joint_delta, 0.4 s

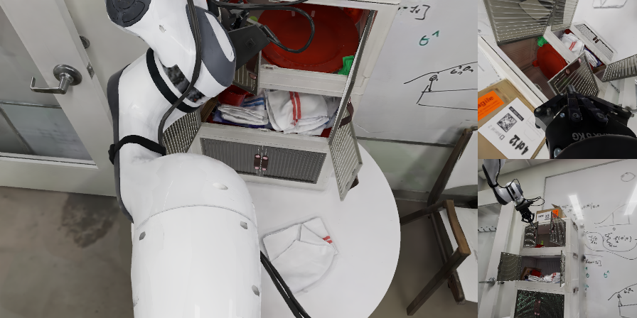R joints 14 3 4 -98 -35 133 -6, 705 137 755, 66 -24 -71, -41 68 -61, 1. Camera 120 6 1315, 49 10 -87, 21 -98 0

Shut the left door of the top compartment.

R423569576590512484465501
